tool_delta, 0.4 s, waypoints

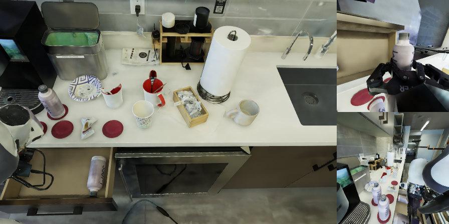R -539 792 311, -49 87 -1, -87 -49 -4, 64. Camera 1047, 4 82 56, 100 -5 0

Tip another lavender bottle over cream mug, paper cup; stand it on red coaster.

R501500497499503500460
